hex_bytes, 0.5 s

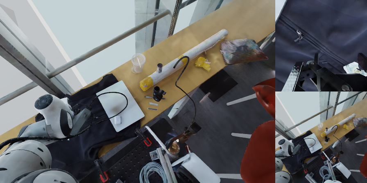R -332 886 192, 6 100 -6, -43 -2 -90, 82. Camera 967, 0 91 42, 100 0 0

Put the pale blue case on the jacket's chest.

9E760A7C279A85FB2B117
